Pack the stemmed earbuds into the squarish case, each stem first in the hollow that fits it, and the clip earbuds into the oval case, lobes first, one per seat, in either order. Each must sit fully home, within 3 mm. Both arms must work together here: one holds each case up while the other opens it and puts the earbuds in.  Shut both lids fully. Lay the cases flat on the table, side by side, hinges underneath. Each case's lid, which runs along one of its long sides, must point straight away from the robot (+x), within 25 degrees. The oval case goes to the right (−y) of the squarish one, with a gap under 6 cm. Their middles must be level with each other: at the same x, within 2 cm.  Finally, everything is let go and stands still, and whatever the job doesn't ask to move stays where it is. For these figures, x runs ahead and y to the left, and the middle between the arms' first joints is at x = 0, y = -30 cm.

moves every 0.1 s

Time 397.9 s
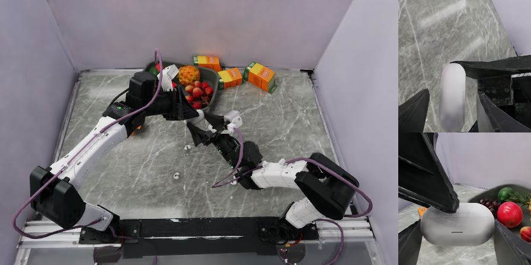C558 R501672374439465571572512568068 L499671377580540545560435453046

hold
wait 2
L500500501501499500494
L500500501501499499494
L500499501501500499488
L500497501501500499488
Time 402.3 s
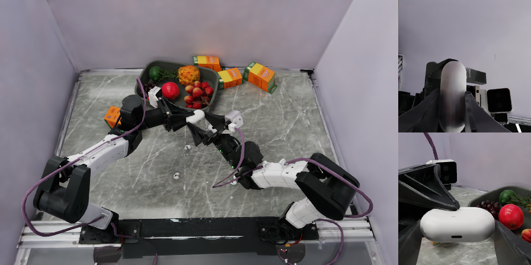C558 R501671374439463570571513569068 L498674377591507540498402520023

R499502500 L496498507482497485500
R500502501 L497497507487498490500
R500504501 L497498507490498493500
R500504501 L497498507492498495521
R500505501 L497499507493498496521
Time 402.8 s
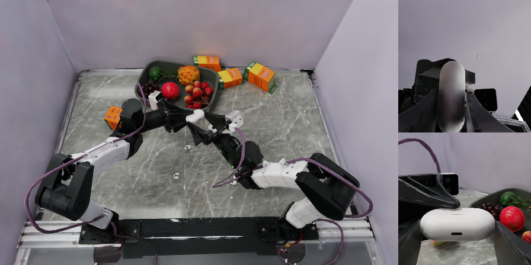C558 R501671374439463570571513569068 L498673377591502541489405529035

R500506501 L497501507494498497518
R501503501 L499505505494499499500
R501503501 L499506504496499500500
R500503500 L499505503
R499502499 L499504502
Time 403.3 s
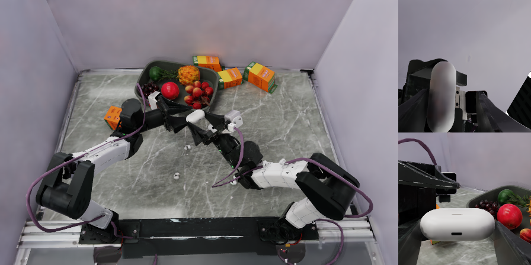C558 R501672374439464570572512569068 L497673378591501541486407533045

R499502499 L499504502
L499504502
L499504501
L499503501
L499502501
hold
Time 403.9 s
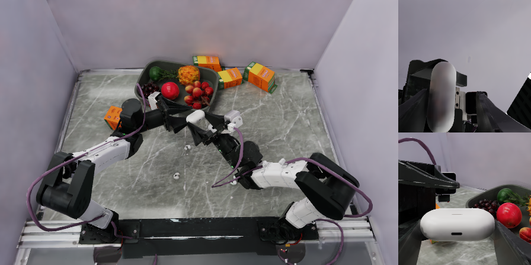C558 R501672374439464571572512568068 L497673378591502542487407534045

hold
hold
hold
hold
R500498500
R500498500 L500503500505501504500
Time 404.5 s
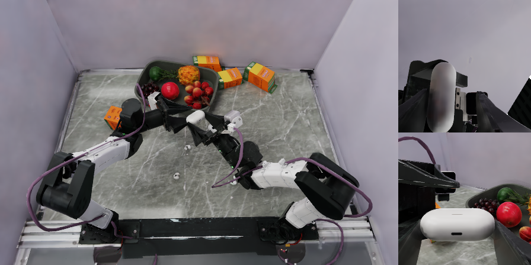C558 R501673374439465571572512568068 L497674378591503542487407534045

L500506500509503508500
R500498499 L500507500512504510500
R500495499 L502505498509505508500
R500492500 L506502495506506506500
R500489500502500502490 L508503492502506504500
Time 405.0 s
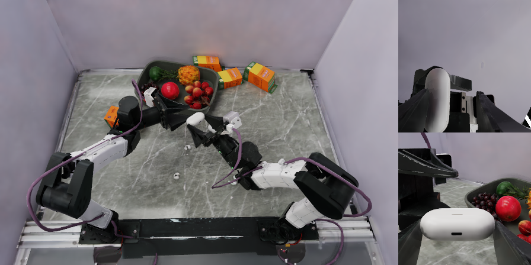C558 R501675374438467572572512568068 L495675381589504545493403523045

R501488500503500503490 L508504491500506503500
R500489499503500503490 L508503491499506502494
R500488499503500503490 L508503491499506502494
R500489499503500503490 L508502491499506501488
R501489500502500503490 L506501493499505501488
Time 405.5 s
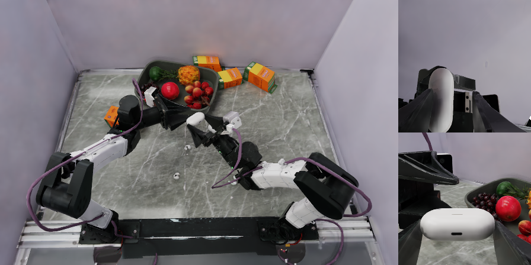C558 R501675374438467571572512568068 L495676381590506544495403522035

R501489500502500503490 L505501493499504500488
R500492500 L505501494499504500488
R500493500 L504500495500503500488
R500495500 L504500496500503500488
R500498500 L503500496500502500489
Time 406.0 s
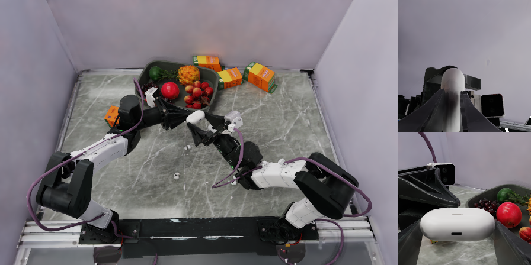C558 R501672374439464571572512568068 L495676380590507542497403523014

L503499497500502499491
L502499497500502499493
L502499496500502499495
R499502500 L502500496
R499502500 L502501496
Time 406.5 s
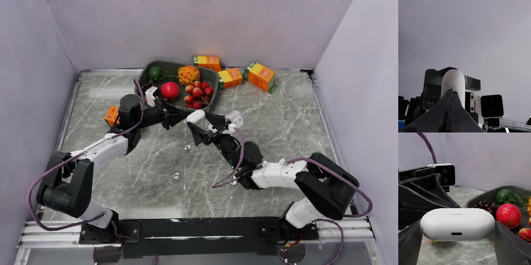C558 R501672374440464571572512568068 L495675380590506542496403523000

R499502500 L502501496
R499502500 L502501496
R499502500 L501501496
R499502500 L501501496
R498502500 L501501496
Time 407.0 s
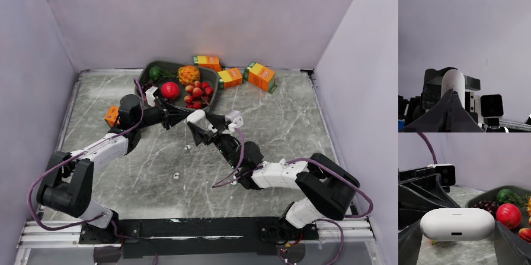C558 R501672374440464571572512568068 L496675380591506542496403523000

R499503500 L501502496
R499503500 L501502497
R499503501 L501502497
R499502500 L501502497
R499502500 L501502497
R499502500 L501502497
R499502500 L501502497
R499502500 L501502497
R499502500 L501502497
R499502501 L501502497
R499503501 L501502497500501501538
R499502501 L501502497500501501538
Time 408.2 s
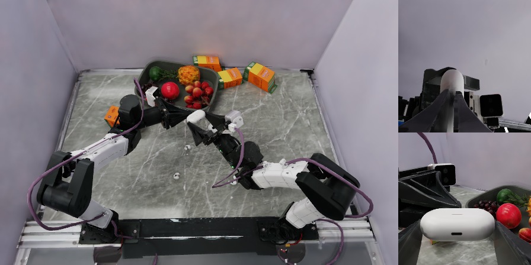C558 R501672374439464571572512568068 L496675379592505540496403523022

R499502500 L501502497499501501531
L495503507499496501500
R502498500 L488502519500490501500
R502497500 L488502520500489501500
R502497500 L490502519500490501500
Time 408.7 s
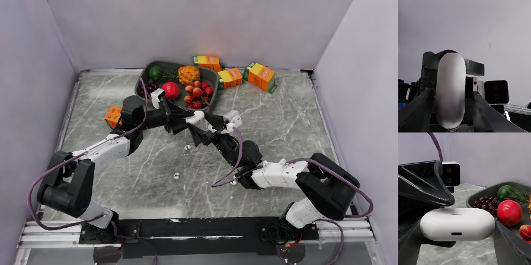C558 R501673374438466571572512568068 L498675376594505534497403523038

R501498499 L495501513500491501500
R502498500 L501500506500494501500
R502498500 L504499500500496501500
L504498498
L503497497
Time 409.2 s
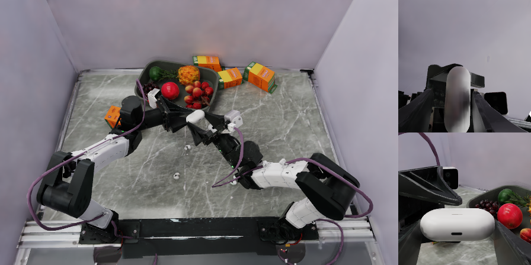C558 R501672374439464570572512569068 L497676379591507540496403524038

R501502500 L504496496
R501503501 L504495496
R501503501 L504495496
R500503500 L504495496
R500503500 L503495496
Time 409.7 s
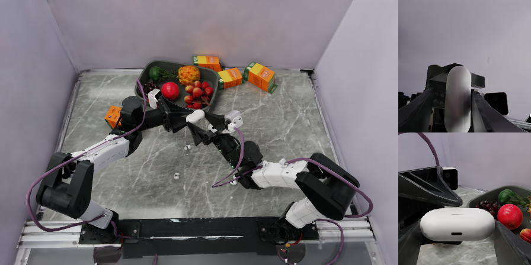C558 R501672374439464570572512569068 L497676378591507540496403524038

R500503500 L502496498
R501503500
R500503500
R500502500
R500502500
R500502499
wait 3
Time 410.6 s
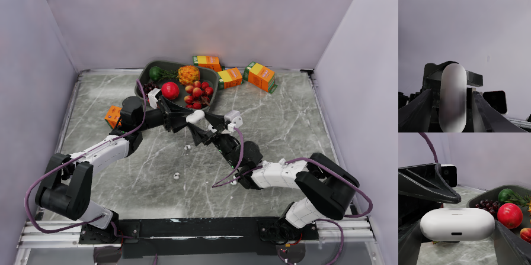C558 R501672374439464570572512569068 L498675378591506541496403523038

hold
hold
L500500500500500500494
L500500500500500500494
L500500500500500500488
L500500500500500500488
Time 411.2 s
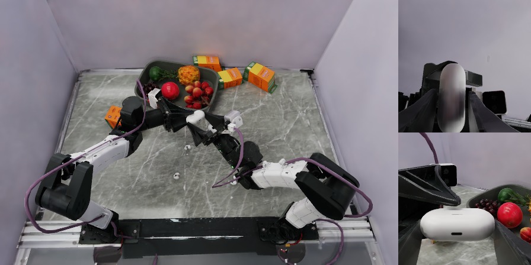C558 R501672374439464570572512569068 L498675378591506540496403523028

L500500500500500500488
L500500500500500500488
L500499500500500500488
L500499500500500500494
L500499500500500500494
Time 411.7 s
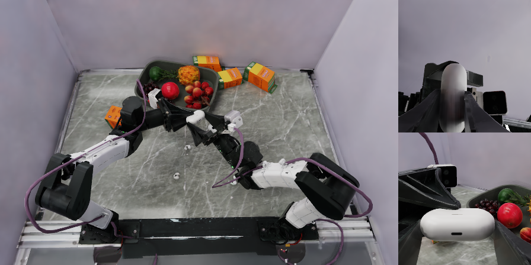C558 R501672374439464570572512569068 L498675378591507540497403523023

L500499500500500500494
L500499501500500500504
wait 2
L500498501506501505500
L500497501512502511500
L500495501518503516500
L500494500522503519500
